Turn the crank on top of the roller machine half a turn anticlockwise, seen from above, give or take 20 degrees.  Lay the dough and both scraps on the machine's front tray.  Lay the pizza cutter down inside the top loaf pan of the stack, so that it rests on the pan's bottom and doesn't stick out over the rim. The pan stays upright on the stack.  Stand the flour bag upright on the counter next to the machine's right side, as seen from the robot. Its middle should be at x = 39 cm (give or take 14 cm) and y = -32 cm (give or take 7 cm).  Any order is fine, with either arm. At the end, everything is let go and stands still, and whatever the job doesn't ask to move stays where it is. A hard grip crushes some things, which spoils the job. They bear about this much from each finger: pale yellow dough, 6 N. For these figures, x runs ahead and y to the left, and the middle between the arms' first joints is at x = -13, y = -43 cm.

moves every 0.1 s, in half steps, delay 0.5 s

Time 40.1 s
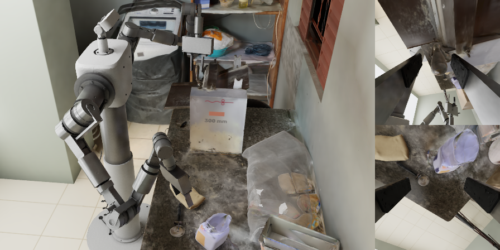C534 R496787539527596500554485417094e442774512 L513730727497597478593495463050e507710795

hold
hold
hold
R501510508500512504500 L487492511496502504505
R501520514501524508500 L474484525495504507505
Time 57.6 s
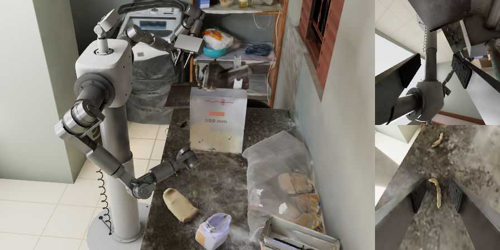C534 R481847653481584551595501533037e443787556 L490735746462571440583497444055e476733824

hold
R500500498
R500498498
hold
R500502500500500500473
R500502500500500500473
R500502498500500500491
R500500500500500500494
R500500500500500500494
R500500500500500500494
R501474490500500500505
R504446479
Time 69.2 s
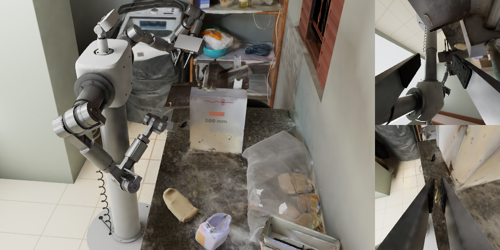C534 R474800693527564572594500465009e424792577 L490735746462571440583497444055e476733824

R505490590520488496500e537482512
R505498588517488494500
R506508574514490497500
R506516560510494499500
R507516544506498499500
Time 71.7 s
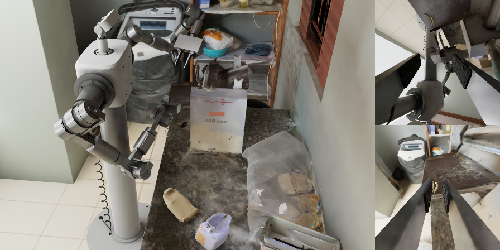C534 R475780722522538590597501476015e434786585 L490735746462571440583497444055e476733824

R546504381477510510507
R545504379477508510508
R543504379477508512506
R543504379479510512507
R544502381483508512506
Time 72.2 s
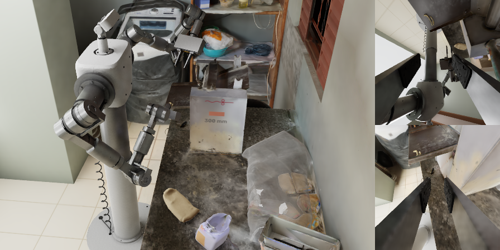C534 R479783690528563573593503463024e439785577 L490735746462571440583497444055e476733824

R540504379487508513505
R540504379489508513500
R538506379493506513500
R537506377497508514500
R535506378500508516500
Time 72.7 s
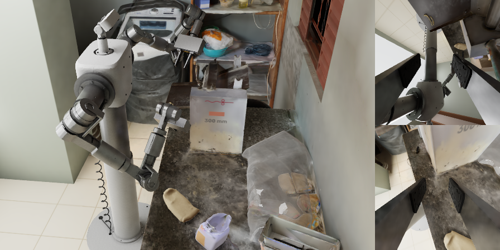C534 R491784657524579556589505454038e453779565 L490735746462571440583497444055e476733824

R533506378502506516500
R535506378503506514500
R533508378503508514500
R533510376504508516500
R532510380503506514500
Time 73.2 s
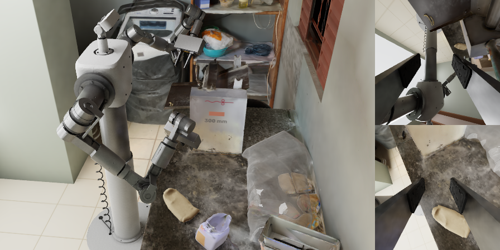C534 R501786625517585549585514448042e457776545 L490735746462571440583497444055e476733824

R532512384503506514500e490484445
R532514384503506514500e493480450
R530516386503508512500
R530516386503508512500
R530518386503506512500
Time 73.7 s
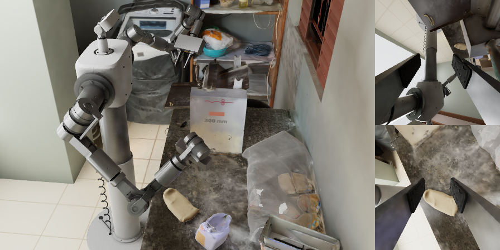C534 R510788592507585551579527444042e455772525 L490735746462571440583497444055e476733824

R530518388503504512500
R530518388503506512500
R532516388503506512500
R526514407503506510500
R520510427501506508500
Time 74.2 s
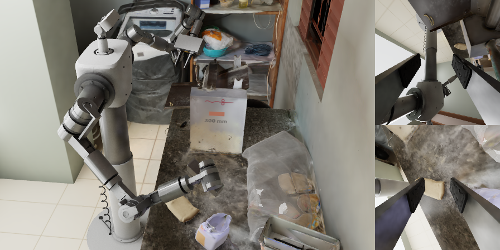C534 R518792561500584554572538441042e454766511 L490735746462571440583497444055e476733824

R513506454
R507504473e513488505
R503502488e509496509
hold
hold
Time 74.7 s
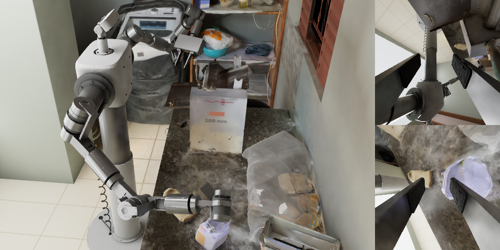C534 R525797534494582557565547440042e458755501 L490735746462571440583497444055e476733824

hold
hold
R497524512500498502500
R493548527502494502500
R490562535502494502500
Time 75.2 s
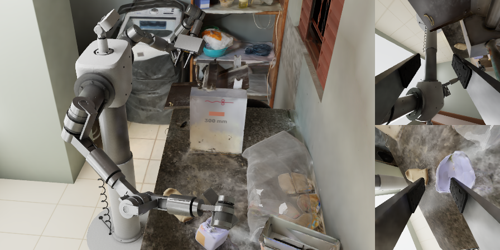C534 R527797528494582556564546439042e460752501 L490735746462571440583497444055e476733824

R488568539500494502500
R490556535
R493542529
R494536523
R496530521
R497516512500500500463
R498504504500500500463
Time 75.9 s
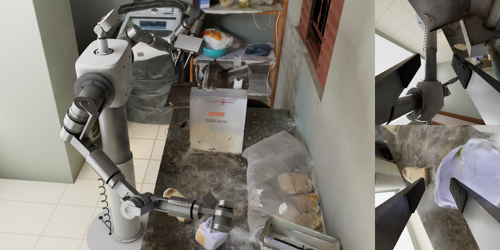C534 R526810536491581557566548443042e459757505 L490735746462571440583497444055e476733824

R500502500500500500483e503502510
hold
hold
hold
hold
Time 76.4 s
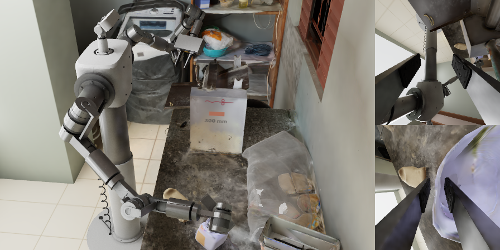C534 R524817541490581557567548443017e457761508 L490735746462571440583497444055e476733824

hold
hold
hold
R501468508
R504438516
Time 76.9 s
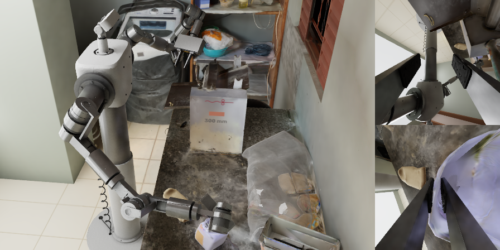C534 R525818541490582557567548443010e457762509 L490735746462571440583497444055e476733824

R500438542
R503438566500502498490
R501462588500504498490
R499482603500506498490
R499490607500508500490
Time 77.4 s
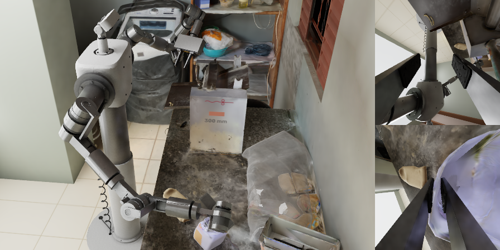C534 R523815541489582556565549442010e457762510 L490735746462571440583497444055e476733824

R501492606500508500490
R505494608502508498490
R509494608502508498490
R511496605500508500490e510516575
R517496605500508500490e510510577
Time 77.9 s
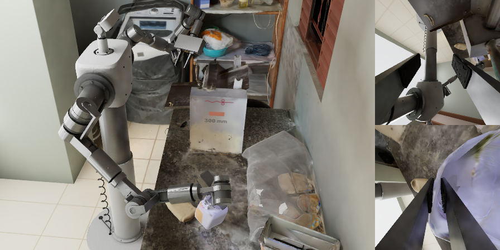C534 R524804562493583556563547438010e459766519 L490735746462571440583497444055e476733824

R519498607502510500490
R521500606502510498490
R523500604500510498490
R525500604500510500490
R529502604500510500490
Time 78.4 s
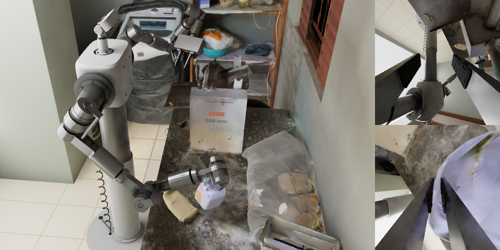C534 R526803591497583556557547433010e460771536 L490735746462571440583497444055e476733824

R529504604500510498490
R533504603502508498490
R535506603502506500490
R537508599500506500490
R539508598500508500490
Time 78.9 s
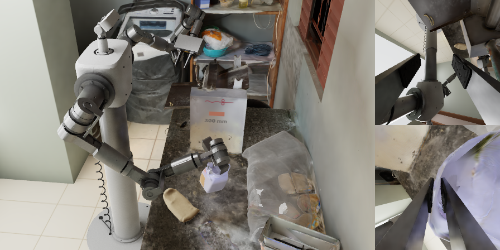C534 R533804619504583556549547427010e463771555 L490735746462571440583497444055e476733824

R539508600500508498490
R539510598500506498490
R539510598502506500490
R540512596502506500490
R524528560
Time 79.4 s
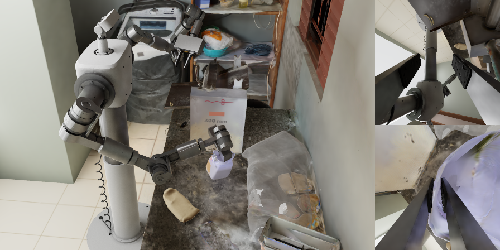C534 R543807645509583555543547423010e468764573 L490735746462571440583497444055e476733824

R508544523
R503540506
R498526502
R500512502500500500530
R500502500500500500530
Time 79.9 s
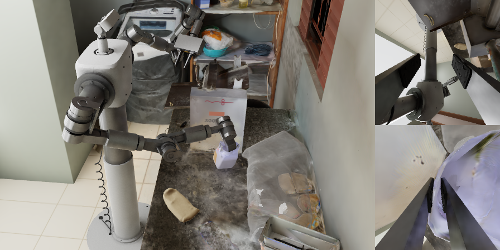C534 R553812670513583555538547420010e474750589 L490735746462571440583497444055e476733824

R498500500500500500516
hold
hold
hold
hold
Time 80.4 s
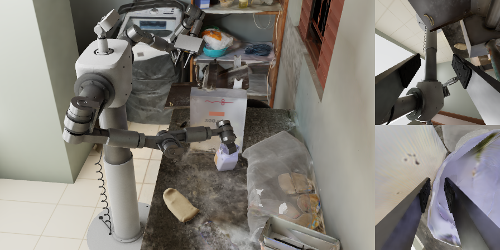C534 R554818672513582555538547420031e474748591 L490735746462571440583497444055e476733824

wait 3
R496474482 L490518503494502503500
R492450467 L483534506488502505500
R487440453498504500500 L469560509481502510500
R482434446 L457580511475504513500
R464464427494530505500 L445590510473502513500
R449490413491558509500 L435598511473502511500
R438508408489564511500 L425598510475500509500
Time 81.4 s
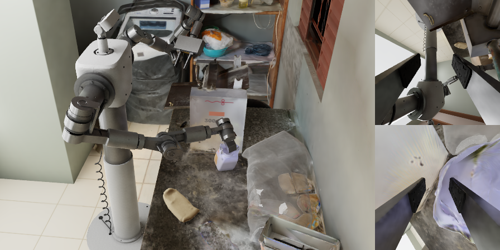C534 R554813671514582556539547421040e473751589 L489737746462569438583496444055e473737823

R434512408487568511500 L418592509477498508500
R434516408487568513505e450550479 L416588505478496504500
R434516410492566515500e459538478 L414584503480494500500
R436516410494568515500 L411584497484494498500
R436518410496568515500 L413584493485492496500
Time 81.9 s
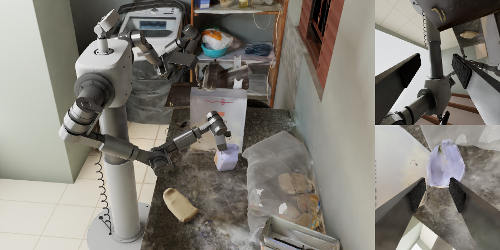C534 R545802652526585545510544411040e464766581 L475759749454549425581489443055e449761819

R434522412498566516500 L416584485487492491500
R434524412500568516500e469522489 L419586478491492489500
R436526412502568516500e470522481 L430590467492494485500e402518428
R436528412504566516500 L439594456494494483500e410510427
R435530414508566515500 L459588450498494482500
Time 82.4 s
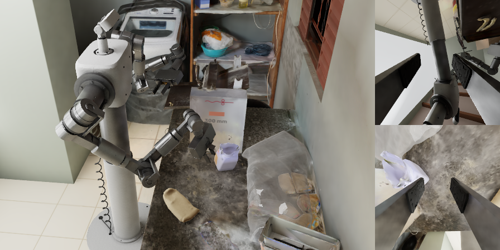C534 R528806627534593516446533423044e450778578 L453782750458534416583477449055e416780806

R437532416508566515500 L476580446498496482500
R437532418509564513500 L489558457499498486500
R439532422511562511500e453524475 L494542466501500490500
R442536424511560509500e451522473 L498522482
R446534425511556507500 L500504496
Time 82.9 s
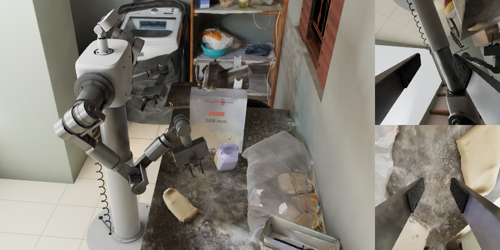C534 R510812603524597499406523474044e439785577 L434807742468533411581461456055e390786786

R446534429513554507500
R449536433513554505500 Le505504487
R449536435512554503500 Le504504485
R449534435512552503500
R461526452508538503500
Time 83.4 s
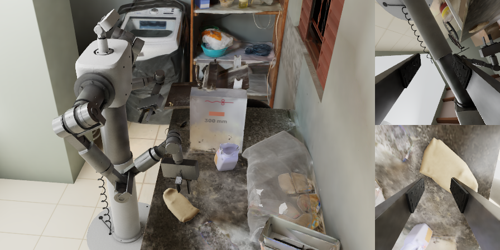C534 R494820582513599498407512535044e426790573 L432819733472536411576452457055e384789774

R475518469506524503500e474506485
R488508485504512502500e488504485
R497502494
hold
hold
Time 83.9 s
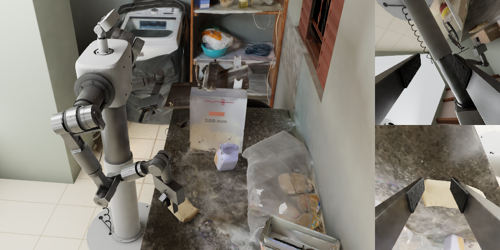C534 R480830564509600504435502576044e412794572 L432819733472536411576452457055e385789773

R500526502496498504500 L501514486502500496500
R502552502493496507500 L501530474501500492500
R504564502493496509500 L506548457502500484500
R502568504493498511500 L510562443504500479500
R511548509495498507500 L515570430505502475500
R520528516 L520576423507504471500
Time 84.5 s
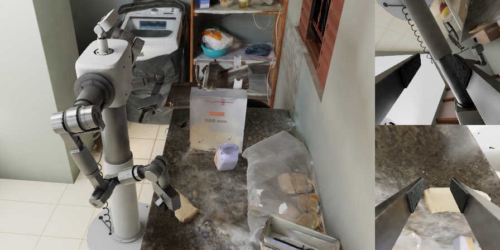C534 R479832560508600505442500581044e409795570 L432820733473537411576452457055e385789771

R522510516 L526576421511504471500e488500429
R520502514 L530572420511504467500e487496433
R525500511500494502500 L532572420512506461500
R529500509498488502500 L534572420515506456500
R537498508498482500500 L532562422515508448500
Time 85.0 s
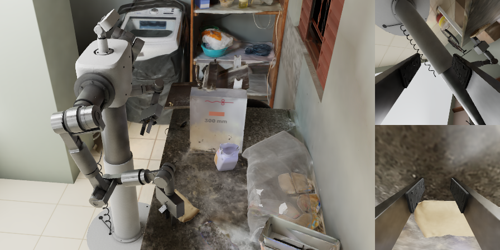C534 R480847562500600500439500579044e408795571 L435835719480545413564439454055e381790759

R543498510500476500500e538496476 L529558431514510442500e442474488
R548498513500474500500e542494475 L522546443514510440500e433470517
R552500515500470498500 L512534459514512442500
R550500519500470498500 L511520467516512442500
R549498523500472500500 L511510471518510440500e438464525
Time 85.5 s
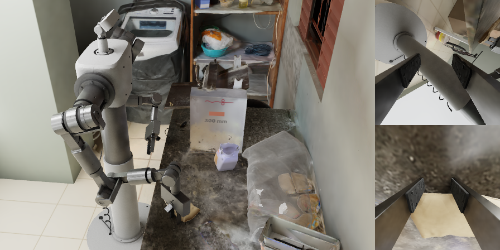C534 R486848566499600499434500576044e414794572 L444855698495560420534426442055e376788742

R549498527500472500500 L508502479522510441500e438464545
R547498527500472500500 L501496486526514443500
R545498529500472500500 L503488488528512445500
R544498534500472498500 L503484490531512446500e458466519
R542496534500472498500 L501484492533510450500e463470512
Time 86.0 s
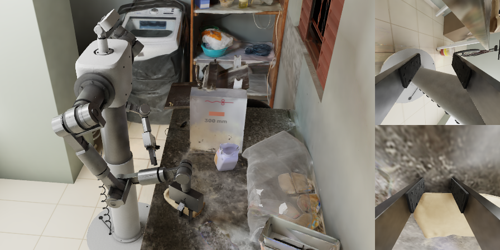C534 R499848569499600499417500555044e425792568 L451864684525565429483431430055e360779739

R540498538500472500500 L500484496534508456500
R536498540500472500500 L502486496525504469500
R535498543500472500500 L502490498520502478500
R531500545500472500500 L500496500511500489500
R531498547500472498500
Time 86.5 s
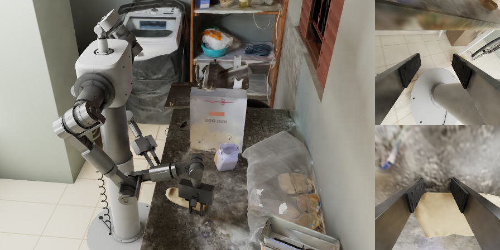C534 R511848577500600499405500530044e436787568 L454862681553562442446472421055e347770744

R527498547500472498500
R525498550500472500500
R519500550500472500500e531478509
R520496552500472500500e529480507
R515498551500470500500
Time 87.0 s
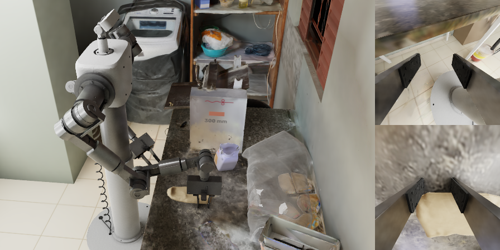C534 R520848588500600499400500502044e446782571 L453859680565559451440500420055e342764740

R512498553500470498500
R508498553500472498500 Le501504512
R504498556500472500500 Le501504512
R499498552500470500500
R494498555500470500500
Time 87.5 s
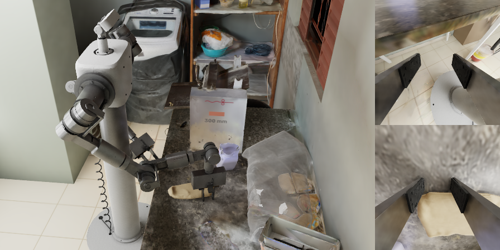C534 R526848601500600498403500474044e453777575 L453859680565559452440500420055e342764740

R490500553500470500500e511488513
R488500554500470500500e509490511
R485500550500470500500
R481498552500470500500
R477500549500470500500
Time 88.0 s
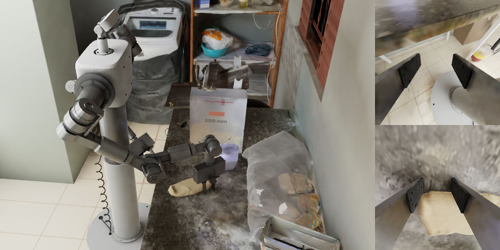C534 R527848616501600499415501447044e457772581 L453859680565559452440501420055e342765741

R473500547500468500500
R483500526500482500500
R497498508e503500494
Re505500491
hold
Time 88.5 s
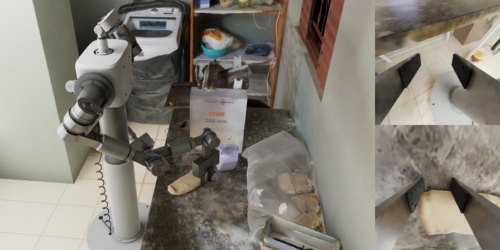C534 R523848629502600499434501425044e458770586 L453859681565559452440500420055e342765741

hold
hold
R492502485500506502500
R484502467501512506500
R481502488500502504500
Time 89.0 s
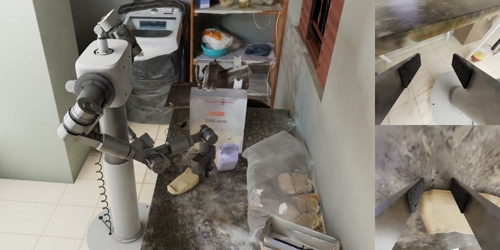C534 R521847635503600500443502418044e457770587 L453859681565559452440500420055e342765741

R481500512500492502500
R481498526500484500500
R477500529500478500500
R471500533500474500500e500502498
R466500536500470500500e500502498
R463500534500468500500
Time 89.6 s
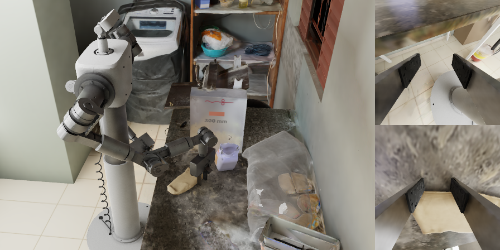C534 R519847631501600500440500420044e456772585 L453859681565559452440500420055e342765741

R461500532500470500500
R457500531500470500500
R455500529500470500500
R454502525500470500500
R454500523500470500500e495508492
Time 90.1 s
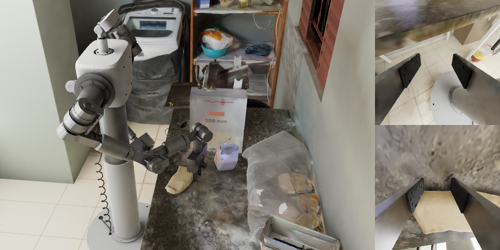C534 R511847640501600500460500408044e455773587 L453859681565559452440500420055e342765741

R450500519500470502500e499508488
R451502513498470500500
R453502511500472500500
R455500511500472500500
R461500508500476500500
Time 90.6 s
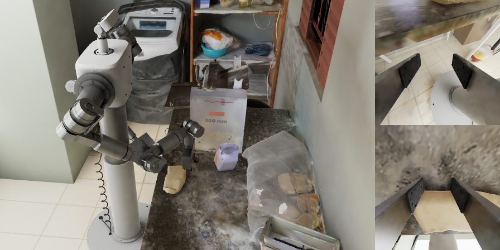C534 R500847648501600500489500401044e450775588 L453859681565559452440500420055e342765741

R466502504500480502500
R476500501500486502500
R482500500500490500500
R494498501
R504492502
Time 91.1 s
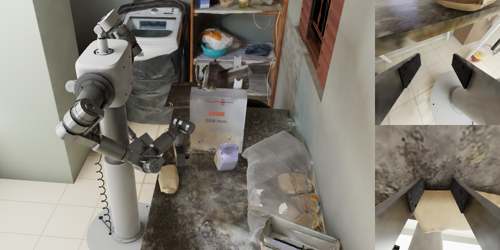C534 R488847652501600500516500401044e447778586 L453859681565559452440500420055e342765741

R504462500
R500436496498502500500
R498438466498530502500
R497446434500554504500e504512457
R495470414500566504500e490524441
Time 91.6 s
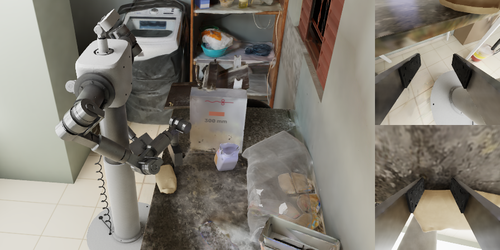C534 R483847653501600501526500403044e446780585 L453859681565559452440500420055e342765741

R494490404500572504500
R494498402503574506500
R494500404503574506500
R494502402503576506500
R492504402503576506500
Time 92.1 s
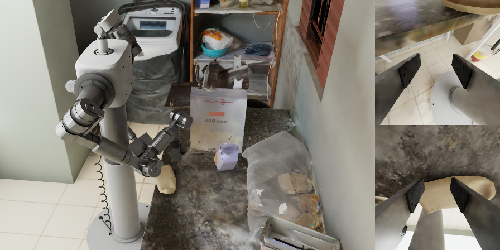C534 R482832644499600500498500400044e447780581 L453859681565559452440500420055e342765741

R494504404503574506500
R492502408504572504500
R494502426504556502500
R494502444502542502500
R497502472500522502500
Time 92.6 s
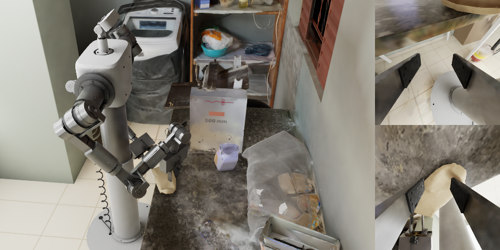C534 R481831618496600505432501427044e436788567 L453859681565559452440500420055e342765741

R497502494
hold
hold
R498524502496500498500
R494550505492502497500
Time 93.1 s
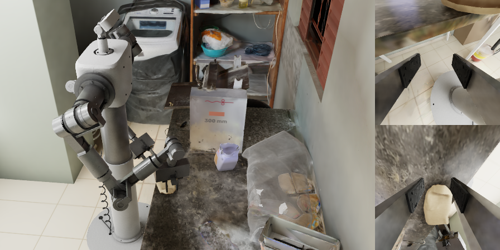C534 R480832599497599510404500472044e425793559 L453859681565559452440500420055e342765741

R490562505490504497500
R490564505488502497500
R492546515492500499500
R491528525496500498500
R493512525
R494502521
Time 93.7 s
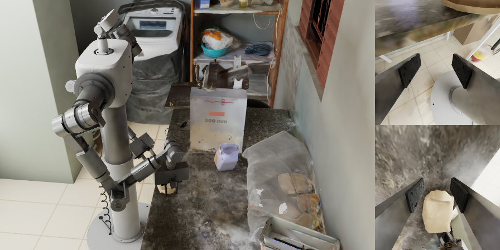C534 R479838598499600506403500475044e421794560 L453859681565559452440500420055e342765741

R499500524
R503500528500496500500
R514498533500488500500
R518496536500484500500
R522496540500482500500
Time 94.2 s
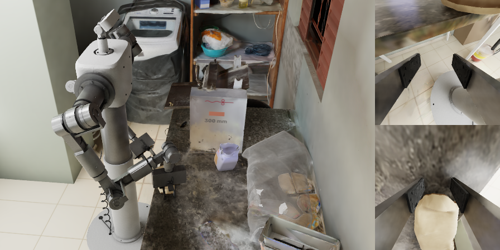C534 R476847603500600500403500475044e417795563 L453859681565559452440500420055e342765741

R527498541500480500500
R527496543500480500500
R525496546500480500500
R523496546502480500500
R519496546502482500500
